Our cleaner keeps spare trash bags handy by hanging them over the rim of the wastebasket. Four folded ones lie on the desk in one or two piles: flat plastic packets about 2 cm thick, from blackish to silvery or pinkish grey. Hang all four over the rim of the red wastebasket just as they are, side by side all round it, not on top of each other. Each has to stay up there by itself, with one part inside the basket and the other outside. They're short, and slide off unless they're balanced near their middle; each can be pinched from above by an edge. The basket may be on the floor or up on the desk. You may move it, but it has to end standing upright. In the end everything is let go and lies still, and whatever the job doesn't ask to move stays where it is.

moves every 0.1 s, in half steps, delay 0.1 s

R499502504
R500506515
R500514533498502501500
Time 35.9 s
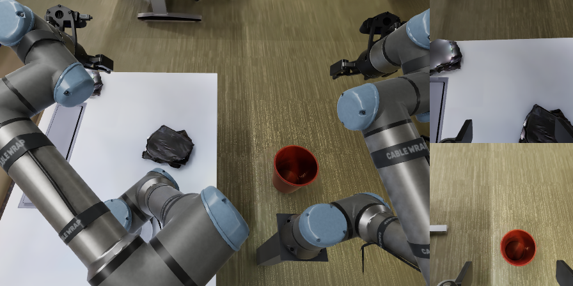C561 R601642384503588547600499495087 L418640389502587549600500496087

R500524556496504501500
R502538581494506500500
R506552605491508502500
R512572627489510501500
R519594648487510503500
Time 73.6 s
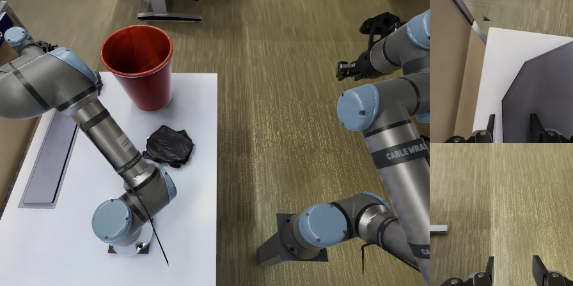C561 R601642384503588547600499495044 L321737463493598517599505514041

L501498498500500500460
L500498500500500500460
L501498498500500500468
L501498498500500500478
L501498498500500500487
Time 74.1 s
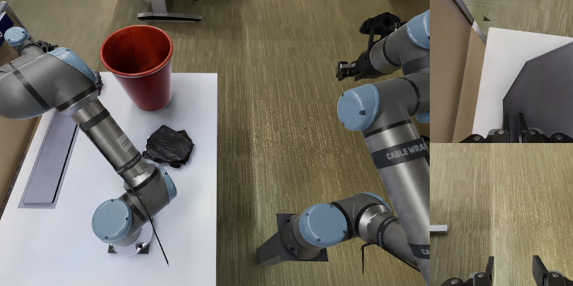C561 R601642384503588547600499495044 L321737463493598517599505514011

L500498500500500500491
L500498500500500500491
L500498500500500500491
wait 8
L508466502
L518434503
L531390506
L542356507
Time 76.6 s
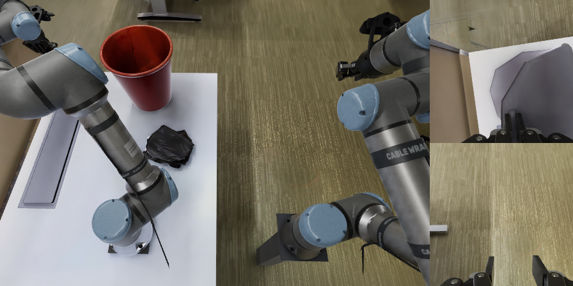C561 R601642384503588547600499495044 L335697462495599513598508482009

L561436458487564503491
L564438455487564501491
L564440453487564501491
L567444451487564501491
L567446451488564499491
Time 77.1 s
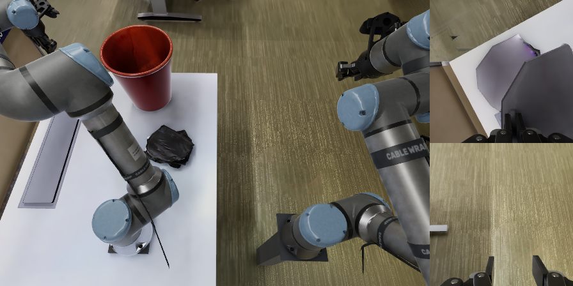C561 R601642384503588547600499495044 L343687456497600508586507450009

L567446451488564499491
L567448449488564497491
L567448449488564497491
L569448450490566497491
L569448450492566498491
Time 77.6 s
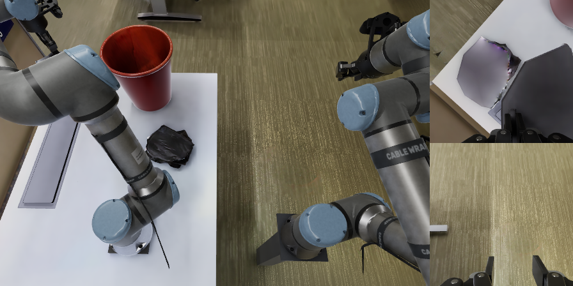C561 R601642384503588547600499495044 L353678449499600502565502424009

L569448450496566499491
L569450450498566499491
L571450450498566499491
L570450452500566500491
L570450452500566500491
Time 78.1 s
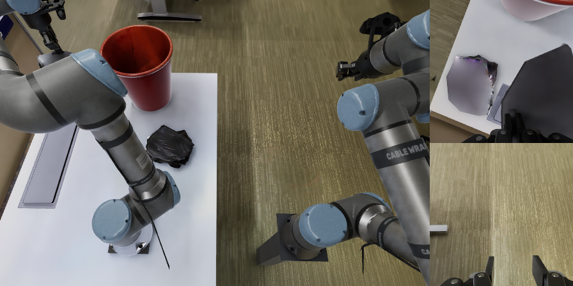C561 R601642384503588547600499495044 L363670441500600500536500407009

L570450452500566500491
L572448453500564500491
L572448455500564500491
L574448455498564499491
L573448457498566499491
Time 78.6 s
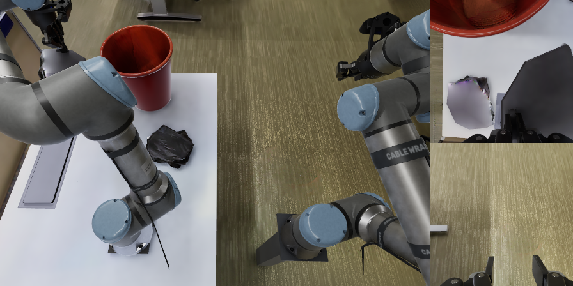C561 R601642384503588547600499495044 L373662434500600500503500400009

L573448457498566499491
L573448457500566500491
L573448459500566500491
L575446460500566500491
L574446462500566500491
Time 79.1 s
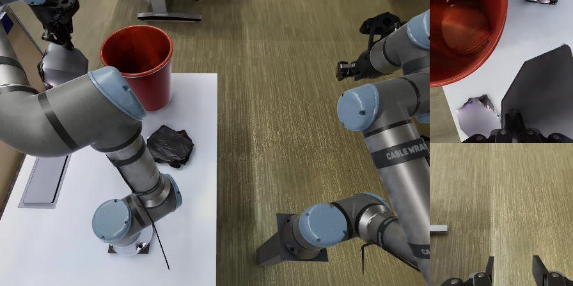C561 R601642384503588547600499495044 L384654428500600500469500405009

L576446464500566500491
L575444468500566500491
L574442470500566500491
L571442473500562500491
L570444477500560500491
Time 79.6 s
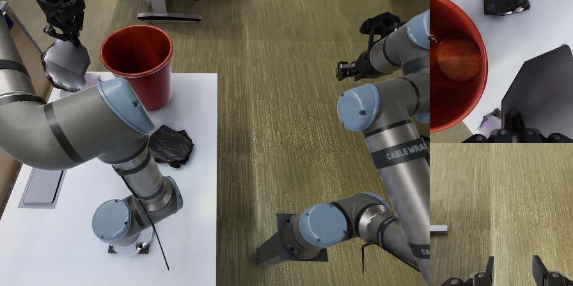C561 R601642384503588547600499495044 L395646423500600500439500421009

L552458483500544500491
L536472489500530500491
L520484495500518500491
L511492497500508500491
L506496500
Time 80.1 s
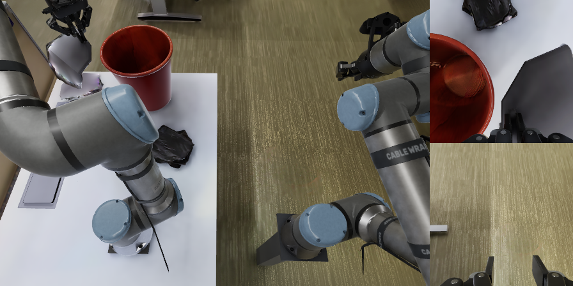C561 R601642384503588547600499495044 L401640420500600500423500436009

L504498501
hold
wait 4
L506510508498500499491
L513516514497500497491
L519522522495500495491
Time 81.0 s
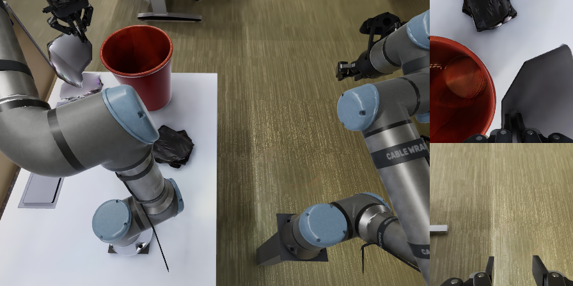C561 R601642384503588547600499495044 L402640420500600500423500437009

L524524525496500493491
L526526527494500492491
L521522522495500495491
L521522524495500495491
L523522525495500495491
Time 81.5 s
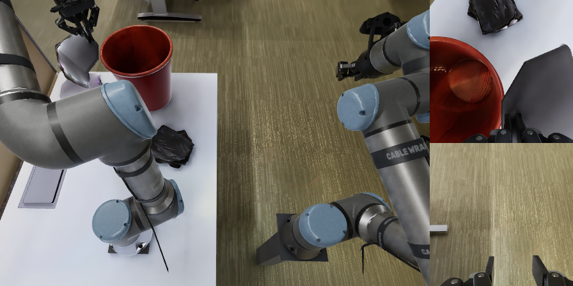C561 R601642384503588547600499495044 L406643424503600497423501437009

L524524527496500493491
L526526527494500492491
L528528528494500492491
L521522522496500493491
L523522523496500493491
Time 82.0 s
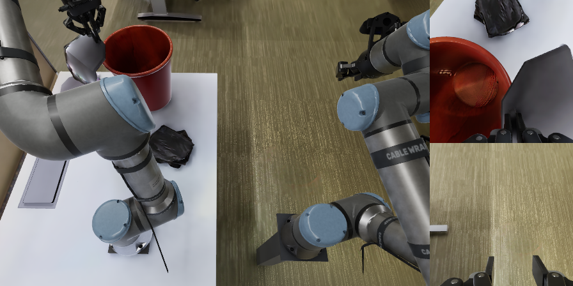C561 R601642384503588547600499495044 L409647428507600495423502437009

L523524525496500493491
L524526525496500493491
L526528527494500492491
L526528527494500492491
L521522522495500495491
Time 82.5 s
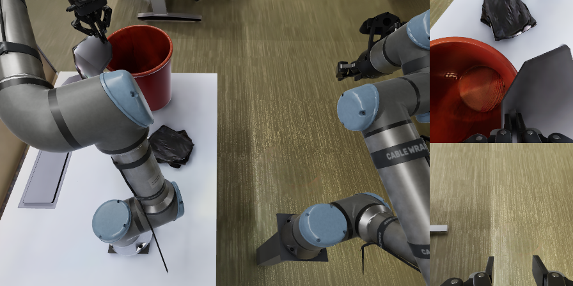C561 R601642384503588547600499495044 L413650432511599492423503437009

L521524522495500495491
L521526522
L523530525497502495491
L523532525497502495491
L524534527497500495491
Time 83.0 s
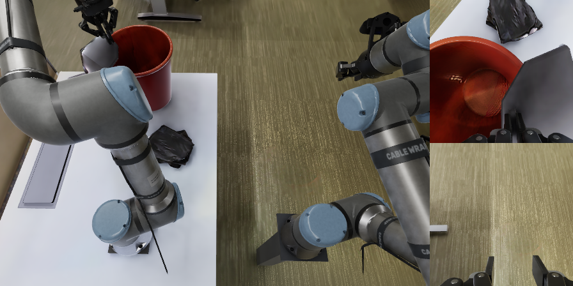C561 R601642384503588547600499495044 L416654435513599490423504437009

L517526521
L518528519
L518530519
L518534519
L520540520
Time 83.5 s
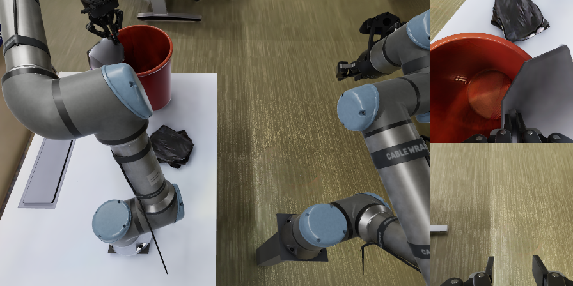C561 R601642384503588547600499495044 L419658438515598489423505436009

L520542520
L517534515
L515534514
L515536514
L516538517
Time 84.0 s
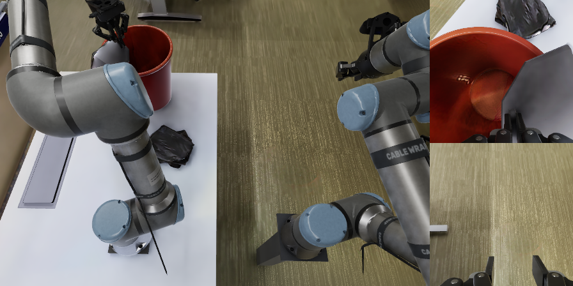C561 R601642384503588547600499495044 L422663441515598489423505436009

L518542517
L518544517
L515536514
L512530509
L509524506
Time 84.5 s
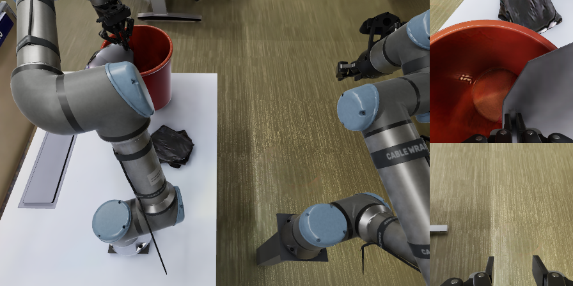C561 R601642384503588547600499495044 L424669444515598489423505436009

L505516503
L503512503
L502508501498502499514
L500506500498502499513
L500504500500500500513
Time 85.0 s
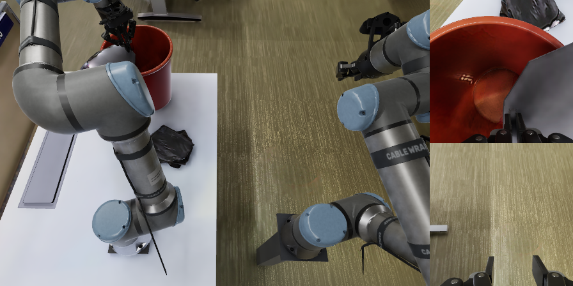C561 R601642384503588547600499495044 L425671444515598489423505436009

L500502500500500500513
L500500500500500500510
hold
hold
hold
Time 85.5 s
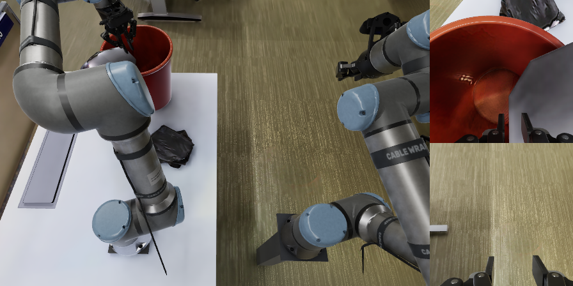C561 R601642384503588547600499495044 L425671444515598489423505437022

hold
hold
hold
hold
L479484484503498505540
L461468467508494510540
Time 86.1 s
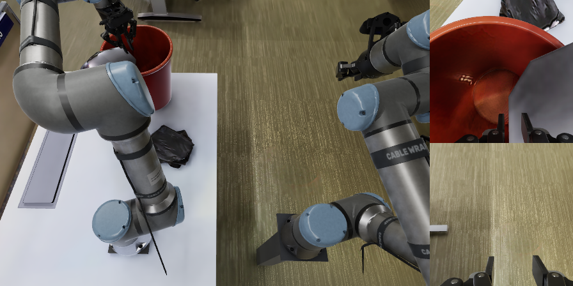C561 R601642384503588547600499495044 L425671444515598489423505437022

L436444446512490518540
L417426431515488522540
L422442434513488520540
L432462443512490518540
L444486452509492515526
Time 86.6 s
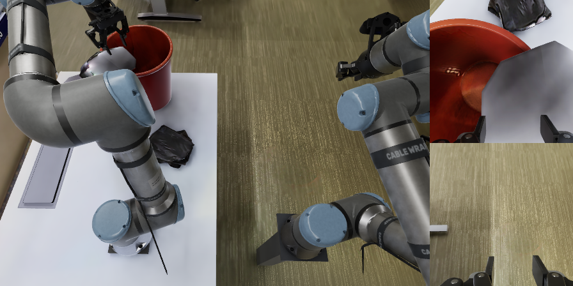C561 R601642384503588547600499495044 L417664437508600494425502434062

L452500461507492512525
L458508464508494510520
L466510472506494508508
L473520478505496505500
L481528485505498505500
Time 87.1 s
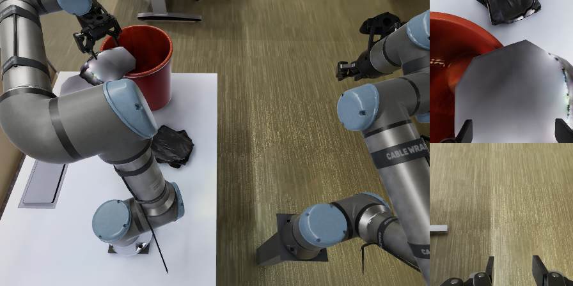C561 R601642384503588547600499495044 L410664431502600498428500431087

L486536490
L489534493
L493538496
L495540497
L496544499
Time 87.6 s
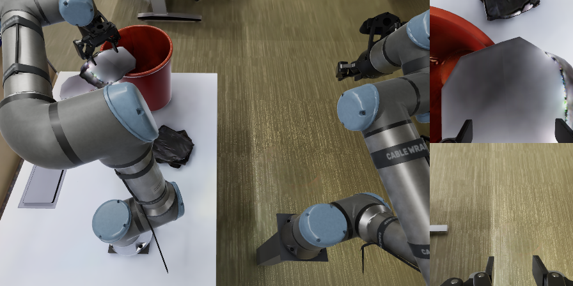C561 R601642384503588547600499495044 L408669429500600500428500431087

L498534499
L498530499
L498528499
L498524499
L498522501
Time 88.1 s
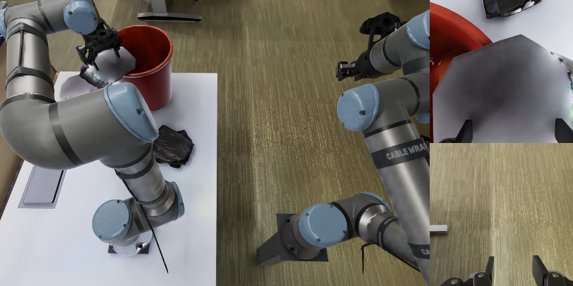C561 R601642384503588547600499495044 L408674429500600500428500431087

L498516501500498500488
L498512501500498500488
L498508501500498500479
L498504499500500500479
L498500499500500500479
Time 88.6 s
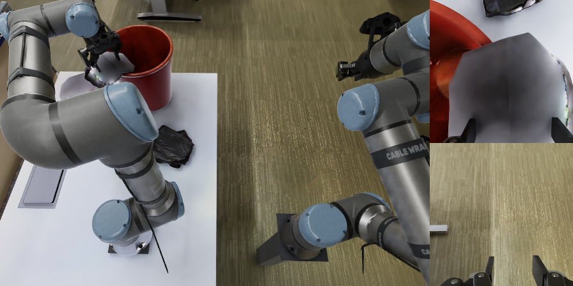C561 R601642384503588547600499495044 L408677429500600500428500430078

L498496499500500500484
L498496499500500500489
L498494499500500500493
L499490502500500500512
L499486502500500500515
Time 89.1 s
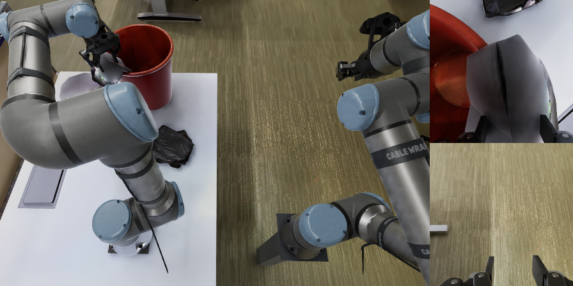C561 R601642384503588547600499495044 L408677429500600500428500430060

L499458502500500500516
L499430502500500500516
L484394506500510500473
L468368510500522500466
L437366519500532500466
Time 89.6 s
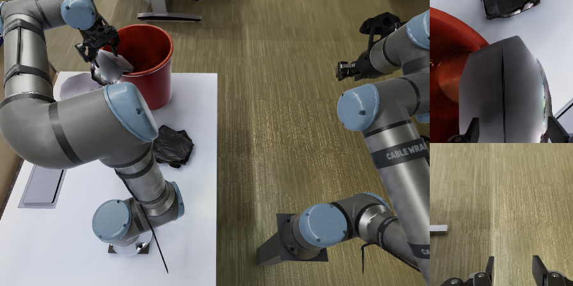C561 R601642384503588547600499495044 L407669429500600499427499431075

L413374525500540500466
L407394525500538500476
L409412524502536501491
L431440517502526501500
L456462511502516501500
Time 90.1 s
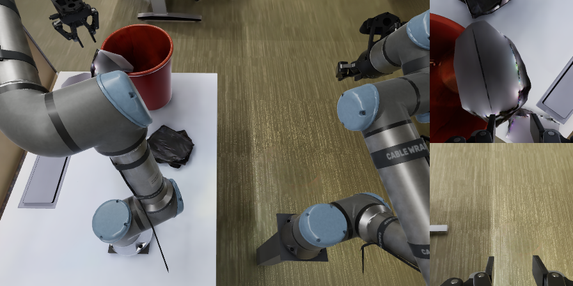C561 R601642384503588547600499495044 L396652433500600499416500445041

L474478506500510500500
L487488503
L493492502
L496496501
hold
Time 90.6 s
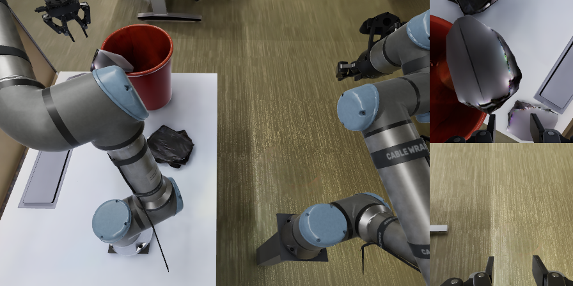C561 R601642384503588547600499495044 L392648434500600499413500450041

hold
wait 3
L492510508
L465540532502504501500
L421586564504510501500
L371642597506518502500
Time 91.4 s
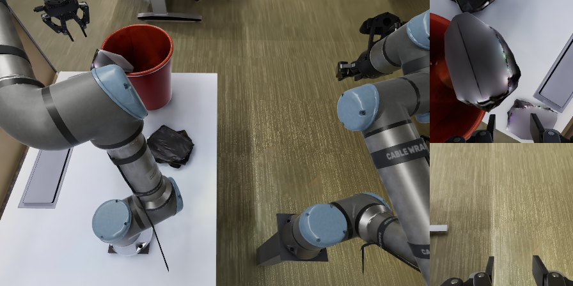C561 R601642384503588547600499495044 L390649435500600500413500451041

L324698619508524502500
L352670598508520502500
L325708599508524502500
L371658567506518502500
L342702568507522504500
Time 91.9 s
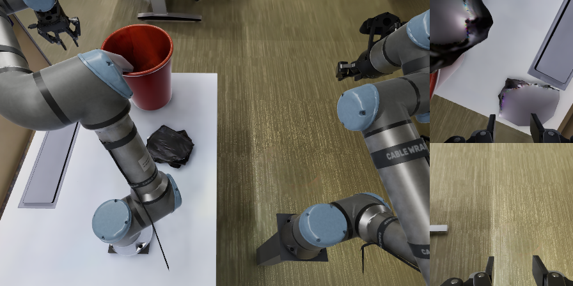C561 R601642384503588547600499495044 L368674450499600503408500460041

L380656547505518503500
L349702547507522504500
L331738538507526506500
L362698528505522503500
L355720518505522505500
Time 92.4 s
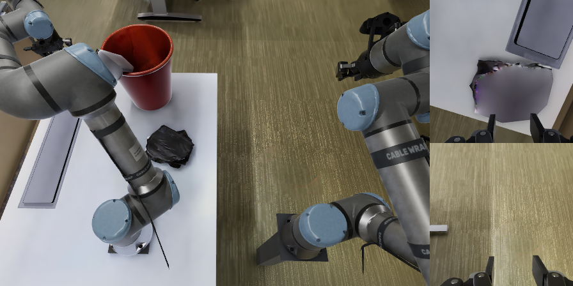C561 R601642384503588547600499495044 L346702458497600507404499471041

L364716506505522505500
L375706496505520505500
L399670492505518505500
L434618493503512503500
L462572494501508502500
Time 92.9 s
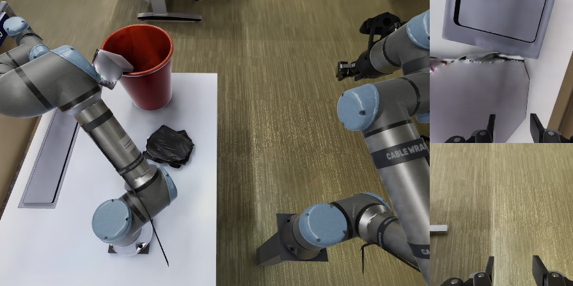C561 R601642384503588547600499495044 L326732460495599510402497481041

L483540495
L492520498
L497512497
L499506498
L501504498
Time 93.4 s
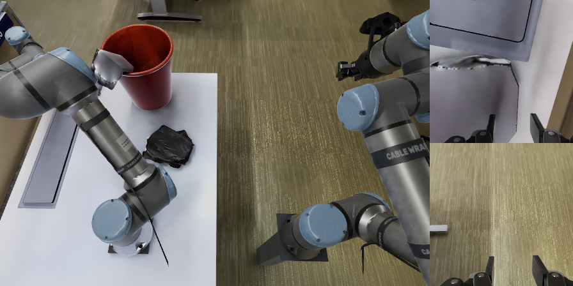C561 R601642384503588547600499495044 L323739459495599511401497484041

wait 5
L499500502
L499502502500502500500
L499504502
L499506502502504501500
L499506502502506501500
L499506502
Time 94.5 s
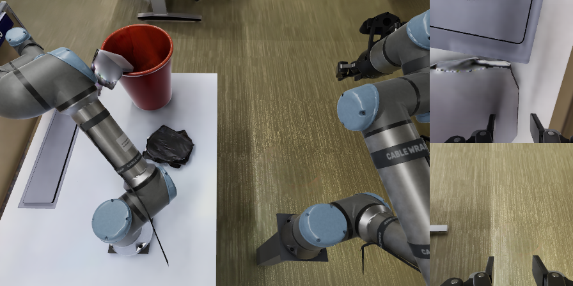C561 R601642384503588547600499495044 L323740459495599511401497484041

L500510500
L500510500
L500510500
L500510500
L500510500
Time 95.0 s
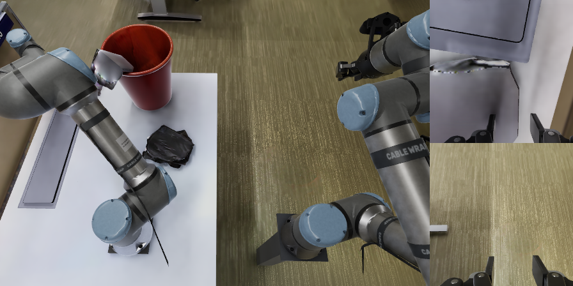C561 R601642384503588547600499495044 L323741459495599511401496486041

L500508500
L500508500
L500508500
L500510500
L500510500
L500500500
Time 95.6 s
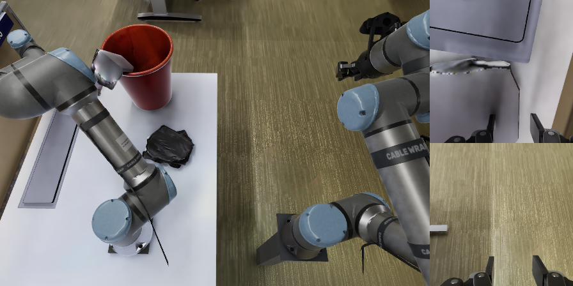C561 R601642384503588547600499495044 L323742459495599512401496486041

hold
hold
hold
L500496500500500500481
L500496500500500500481
L500496500500500500460
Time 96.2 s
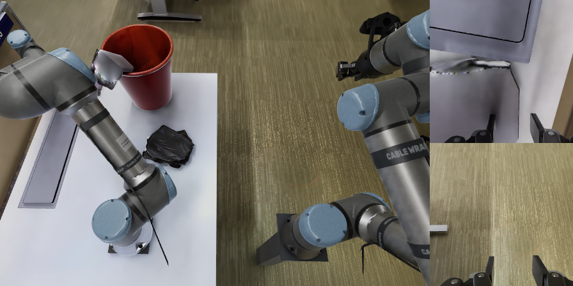C561 R601642384503588547600499495044 L323742459495599512401496486041

L500496500500500500460
L500496500500500500468
L500498500500500500478
L500498500500500500487
L500498500500500500491
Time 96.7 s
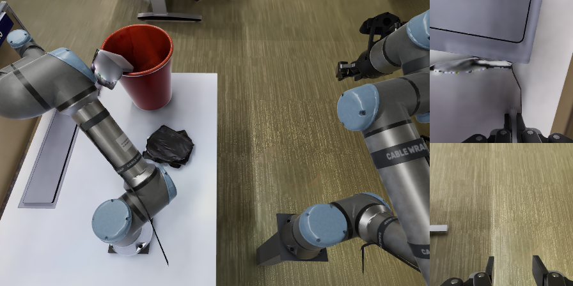C561 R601642384503588547600499495044 L323742459495599511401496486009

L500498500500500500491
L500498500500500500491
hold
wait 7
L510468503
L518434503
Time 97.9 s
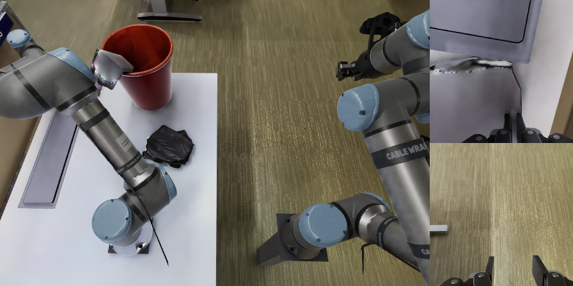C561 R601642384503588547600499495044 L323741459495599511401496486009

L532392504
L542360507
L546344506500496500491
L548336506500492500491
L546350506499478498491
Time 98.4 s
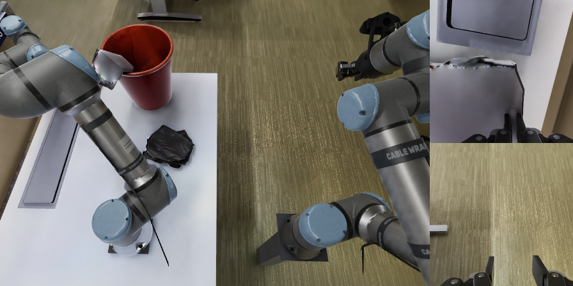C561 R601642384503588547600499495044 L327725460495599511401496486009

L542364505497464495491
L546382508496452493491
L549396509496444491491
L559408513496440491491
L564416517496438491491
